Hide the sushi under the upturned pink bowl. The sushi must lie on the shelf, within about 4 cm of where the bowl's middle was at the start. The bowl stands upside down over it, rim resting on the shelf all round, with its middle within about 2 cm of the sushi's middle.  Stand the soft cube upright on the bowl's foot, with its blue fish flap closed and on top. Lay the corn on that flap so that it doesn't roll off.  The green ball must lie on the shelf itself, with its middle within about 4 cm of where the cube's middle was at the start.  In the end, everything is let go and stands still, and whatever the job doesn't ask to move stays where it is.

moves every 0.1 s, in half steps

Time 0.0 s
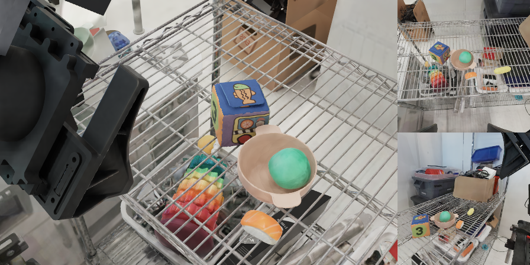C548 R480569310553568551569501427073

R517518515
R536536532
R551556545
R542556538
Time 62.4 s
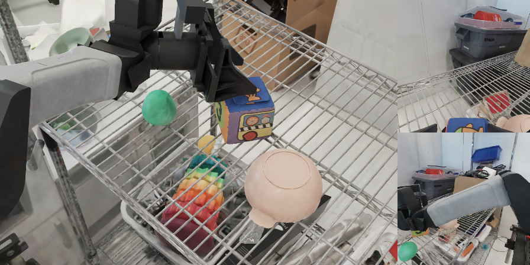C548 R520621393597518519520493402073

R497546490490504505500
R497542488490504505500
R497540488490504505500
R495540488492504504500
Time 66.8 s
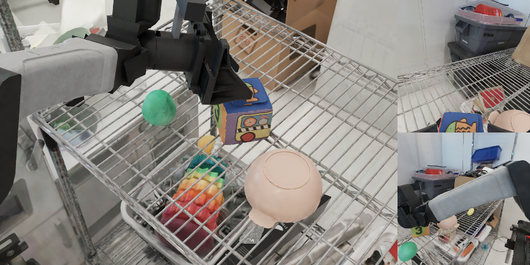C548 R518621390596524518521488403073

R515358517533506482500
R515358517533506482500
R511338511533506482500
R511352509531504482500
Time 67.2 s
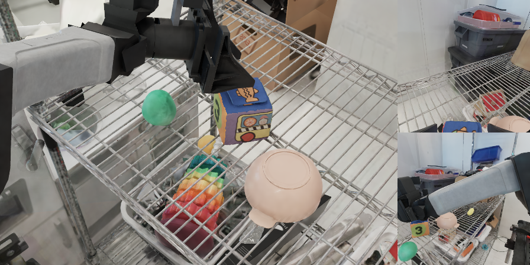C548 R519611391596520518520493402073

R501404490519504489500
R492474470504504496500
R488552461488504503500
R488590465482504505500
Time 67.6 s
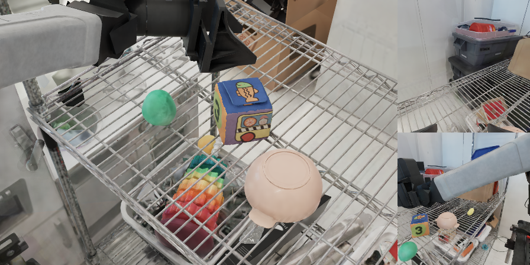C548 R518603387597517518519496402073

R492590472482502505500
R495566482488502503500
R500552494494502500500
R504550500
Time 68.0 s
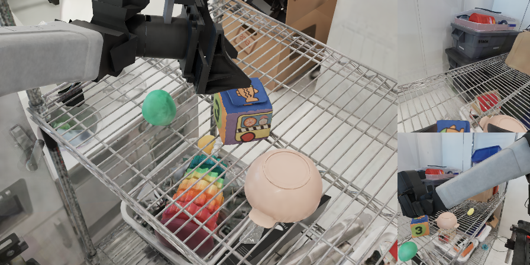C548 R517610385596521517519491402073

R504556502
R504562502
R504566504
R504564504494502500500
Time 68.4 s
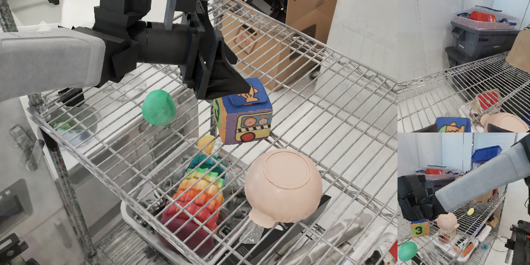C548 R517613385596521517519490402073

R506556506
R506552506
R504548502
R502548498
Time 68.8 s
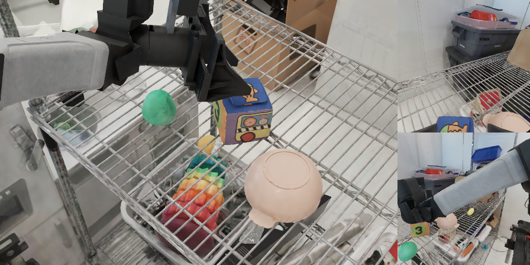C548 R517615386596521517519490402073

R502546498
R502544498
R502544498
R502544498
R502540496
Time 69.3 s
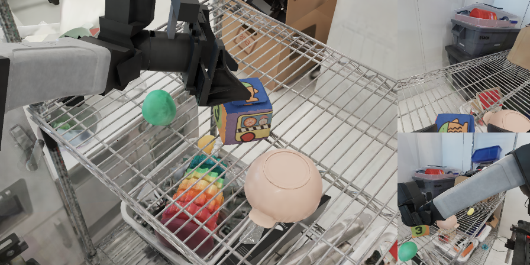C548 R517619386596522516519489402073

R500526498
hold
R502488502
R502486504
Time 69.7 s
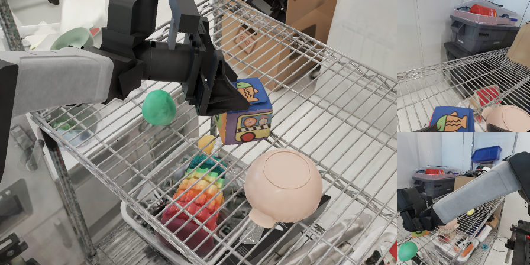C548 R517622385596522515518487403073

R502488502
R500490502
R500492502
R500492502
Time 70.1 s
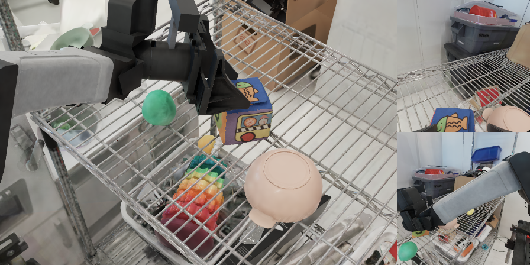C548 R517622386596521515518488402073

R500492500
R500494500
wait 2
R502500508
R505502516502498500500
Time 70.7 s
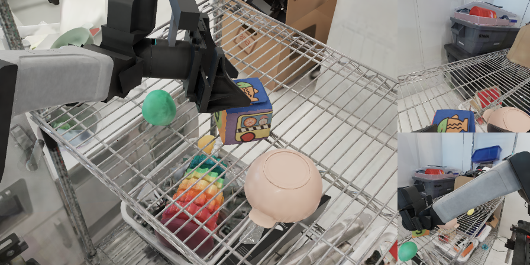C548 R518620386597520516518489402073

R505508522502496498500
R505532520500496500500
R501562516494494502500
R499574514490494505500
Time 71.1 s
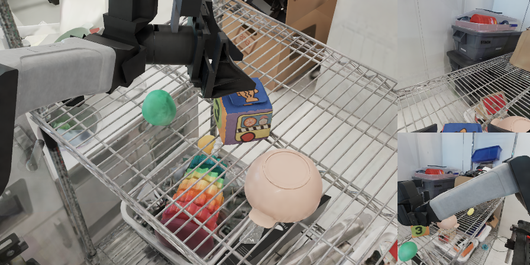C548 R519617390597517517518493402073

R496574508490494505500
R496562506490494505500
R496552504492494504500
R496548504492496504500
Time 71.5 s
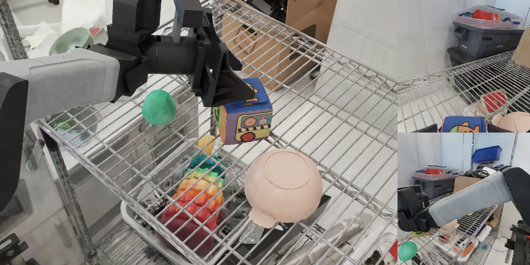C548 R520621391597518518519492402073

R494552502492496504500
R494556498490496505500
R494560496488496507500
R494560496488496507500
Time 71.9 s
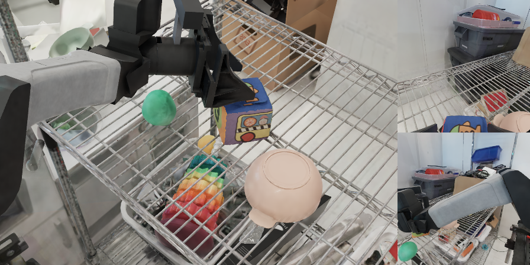C548 R520622391597518518519492402073

R494556496490496507500
R494552496490496507500
R494546496492496504500
R494546496492496504500
R494546496492496504500
R494546496492496504500
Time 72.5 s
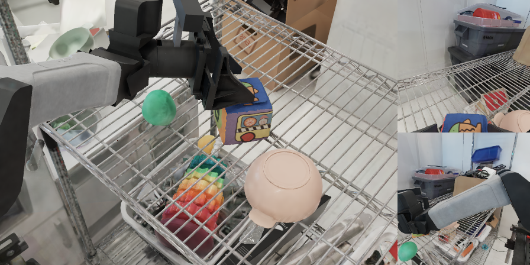C548 R520624391597519518520491402073

R494544496492496504500
R494538496492498504500
R496526496494498502500
R498510498
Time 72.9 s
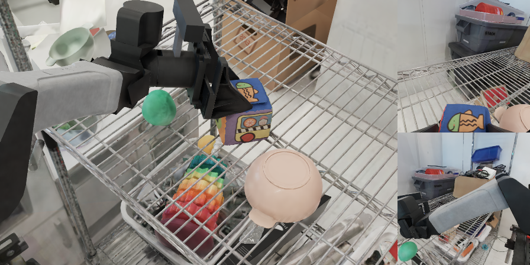C548 R519629391596521518521488403073

hold
hold
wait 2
R500500500500500502495
R498500500500500502495
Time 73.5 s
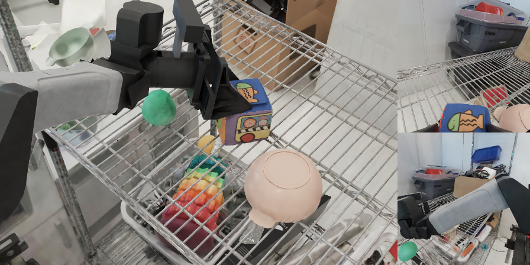C548 R519629390596521518521488403069

R500500500500500502495
R500500500500500502495
R500500500500500502495
R500500500500500500495
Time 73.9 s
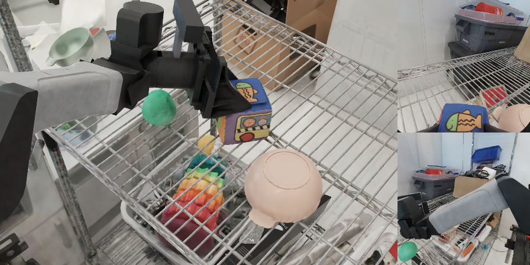C548 R519629390596521518521488403064

R498500500500500500495
R500500500500500500495
R500500500500500500495
R502454506508500498507
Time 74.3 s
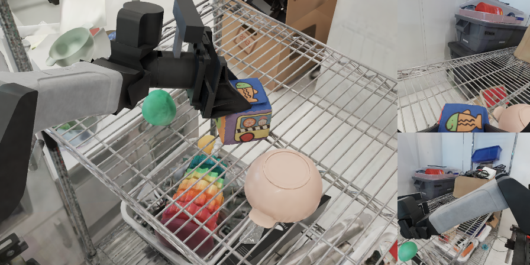C548 R519629390596521518521488403063

R503408510514500495500
R507366512522500491500
R509326512527500488500
R513334513527500486500
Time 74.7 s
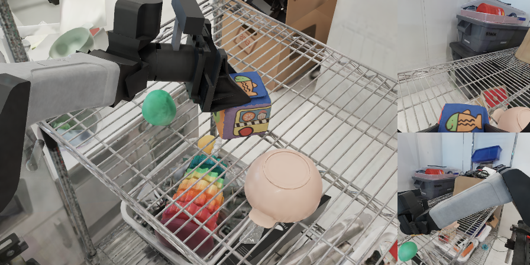C548 R518623391596521520523489403063

R513356511525502487500
R516366501523500487500
R518372491521500487500
R523376477521496487500
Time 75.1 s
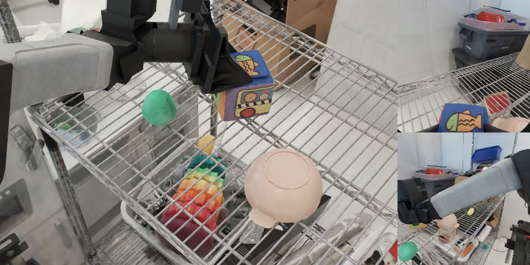C548 R518615391595520523525492403063

R529364472523494485500
R538360460523494483500
R548360455523494481500
R547366449523492479500
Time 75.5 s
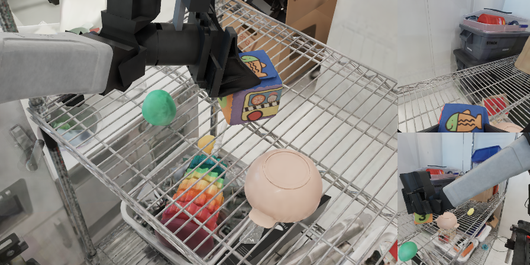C548 R520609383594520527529493404063

R543372450521488479500
R543376446519486479500
R543372444517484479500
R545376439517482477500
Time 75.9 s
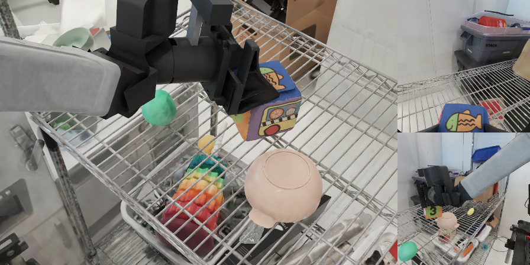C548 R525606372592521533535492407063

R547382435515482477500
R545414441511480479500
R539442452507480482500
R530468466505480484500
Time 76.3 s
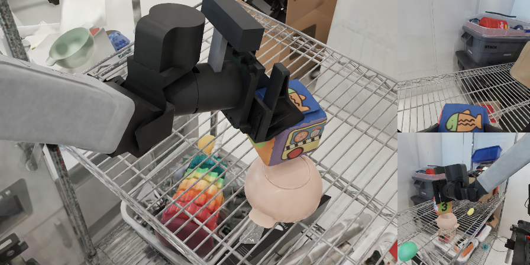C548 R530605362590521539541491409063

R523480479505482486500
R518460495509486483500
R516456505511490481500
R516462507509494481500
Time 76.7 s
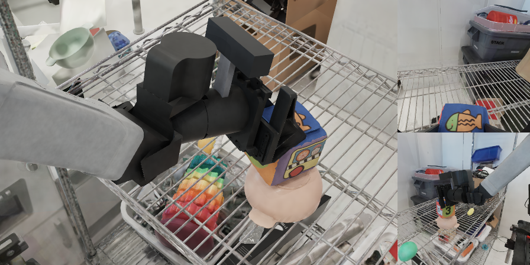C548 R530611358585524546549490414063

R516476503507498484500
R518486499505500486500
R518494495503502488500
R518496493501502490500
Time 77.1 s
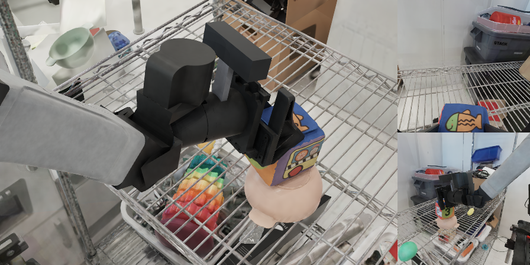C548 R530613359585523548551490415063

R518490493501504490500
R520486495503504490500
R520484495503504490500
R520488495503504490500
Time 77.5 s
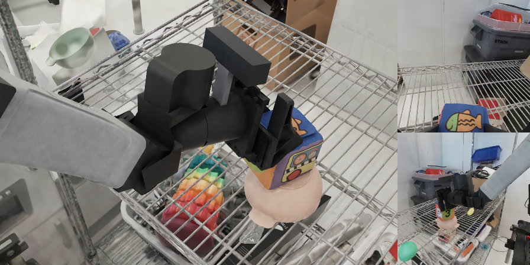C548 R530615359584524548551490415063

R520492493501504490500
R520490493501504490500
R518490493501504490500
R518490493502504492500
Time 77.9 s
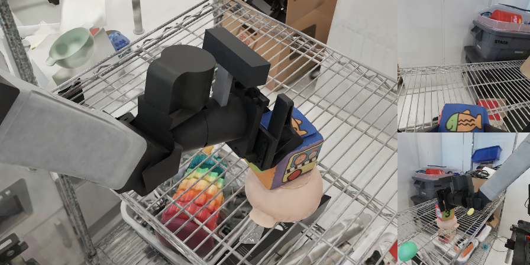C548 R530615359584523548551490415063

R518488493502504492500
R518490493502504492500
R518488493502504492500
R518488491502504492500
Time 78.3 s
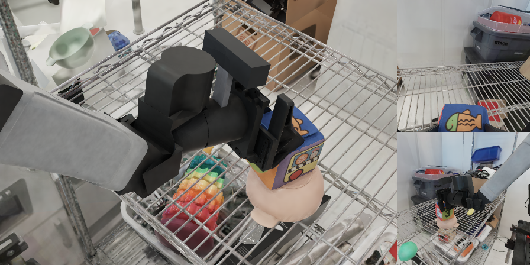C548 R530615359585522548551489415063

R514490493500504494500
R510490495
R506490500
R504492500
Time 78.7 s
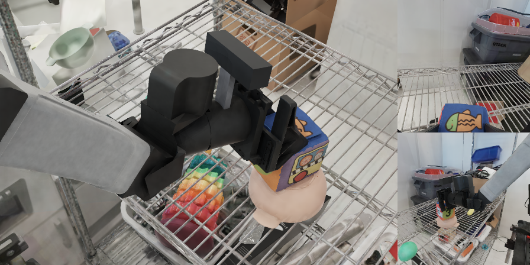C548 R532615359585521548551488415063

R504492502
R502492502
R502492502
R502492502
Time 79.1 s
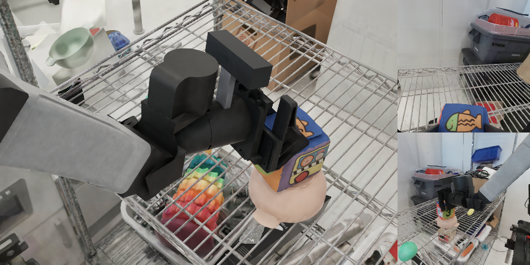C548 R532615358586521547550488414063

R500492502
R500494502
R500494502
R500494502
R500494502
R500496502
R500496502
R498496502
R498496502
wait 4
R498498500502498500514
R500498500502498500511
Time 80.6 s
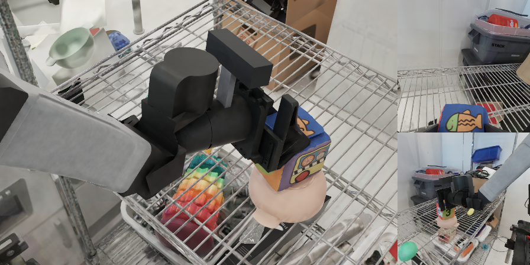C548 R532614358586521547550488414071

R500498500502500500508
hold
hold
hold
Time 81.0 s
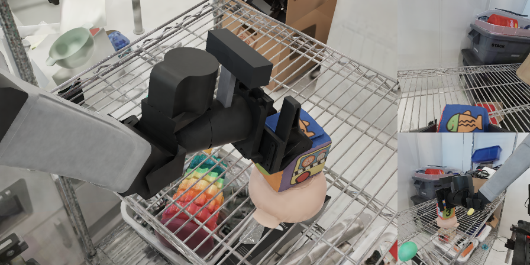C548 R532614358586521547550488414075

R500450500508500494500
R500402502513500489500
R496368502517498485500
R490346505519496485500
R468380510512490493500
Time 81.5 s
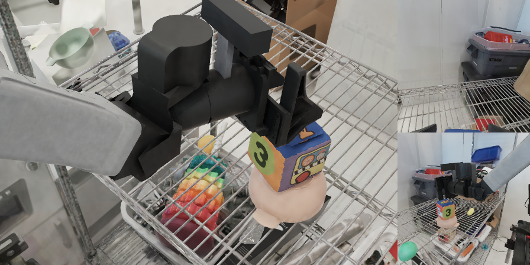C548 R533596359587509548549492413075

R449430515500486504500
R427502520485480517500
R411556527473474527500
R415576527471474528500
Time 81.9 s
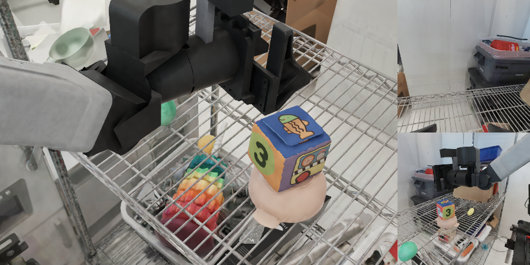C548 R525589363583512555556493417075

R413578523470474530500
R413568519470474530500
R421552516475478525500
R413544519475476525500
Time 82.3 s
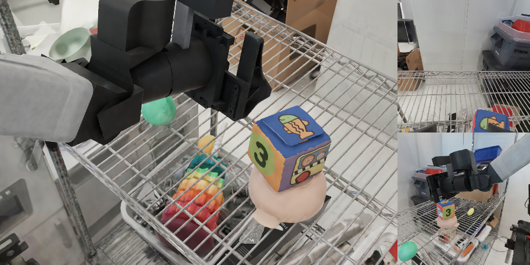C548 R515599366574528561566491425075

R409544521475474527500
R419538516477476525500
R417536519477476525500
R415530521477474525500
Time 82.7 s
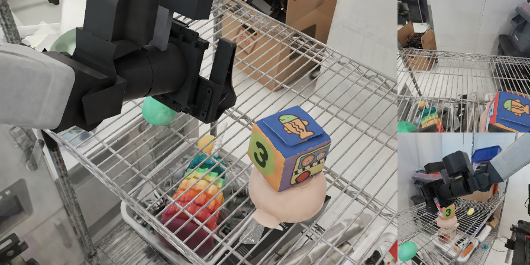C548 R505606369564542565574491433075

R423520522481478521500
R417524523479476523500
R413534523477474525500
R421536516477476523500
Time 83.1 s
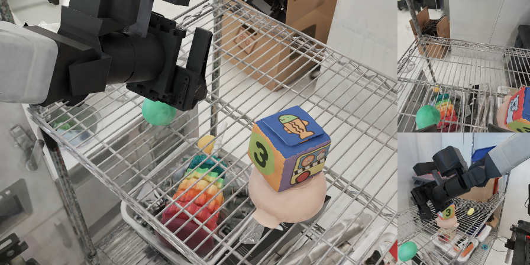C548 R494608373552552568581493442075

R423550518475478523500
R427564516473478525500
R431574514473480525500
R444570501475486521500
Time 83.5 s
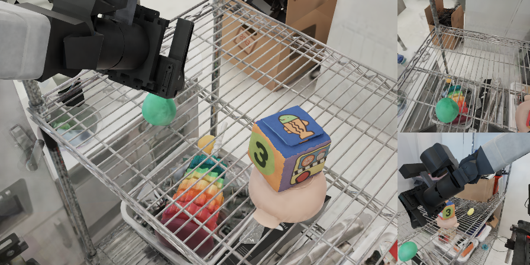C548 R485610379539561569588497452075

R458566500479490517500
R470558504483492513500
R477552511487492511500
R476550509488492509500
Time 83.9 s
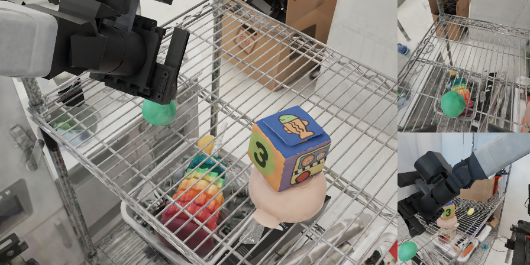C548 R482615380535565567589499455075

R476546507488492509500
R476544507488494509500
R478542507488494509500
R478540507490494507500
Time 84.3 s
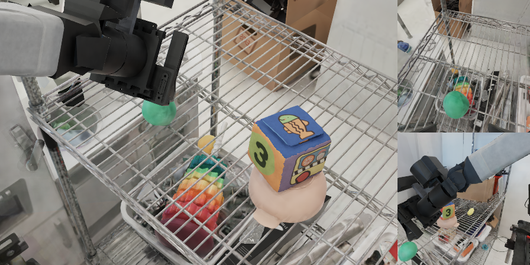C548 R481618382533567567590499456075

R480540503490494507500
R480536501490494507500
R482532499490496507500
R484528499490496507500
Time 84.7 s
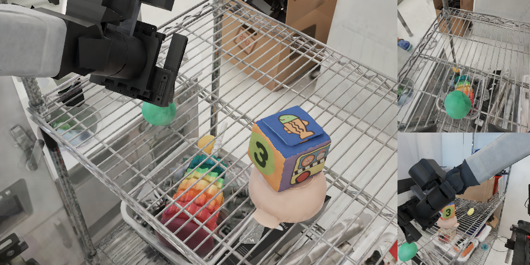C548 R481620383532568566590500457075

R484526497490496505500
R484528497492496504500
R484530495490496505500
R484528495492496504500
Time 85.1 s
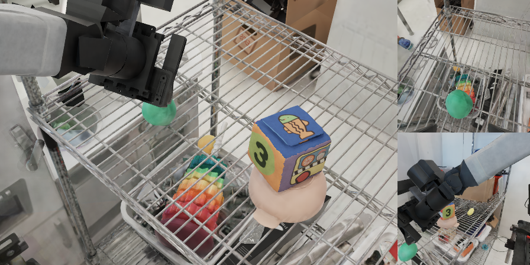C548 R480621383530569566591500458075

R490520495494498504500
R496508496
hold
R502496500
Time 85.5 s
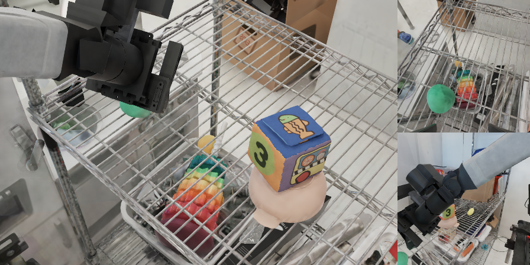C548 R478624382529571564591501459075

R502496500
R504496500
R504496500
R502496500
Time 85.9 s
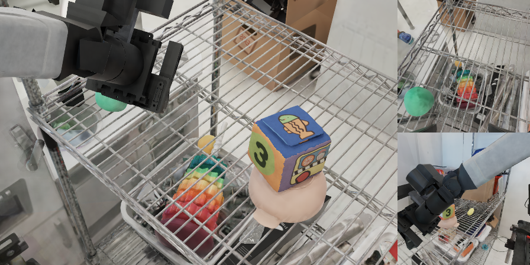C548 R478624382529571564591501459075

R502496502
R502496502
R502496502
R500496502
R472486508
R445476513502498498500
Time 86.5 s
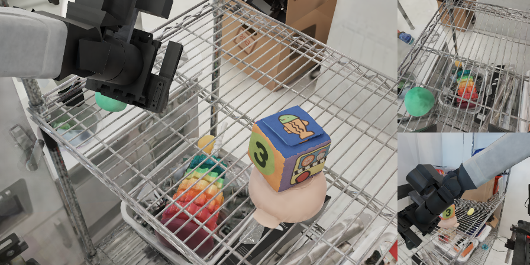C548 R477624382528571564591501459075

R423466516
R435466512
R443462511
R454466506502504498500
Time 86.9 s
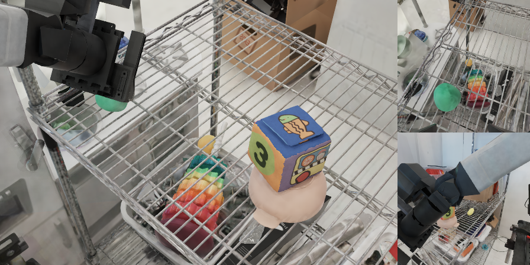C548 R464623387525571566593502463075

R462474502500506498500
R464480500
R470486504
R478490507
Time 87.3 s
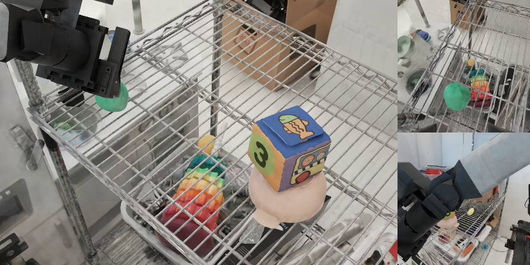C548 R458622388525571566593502463075

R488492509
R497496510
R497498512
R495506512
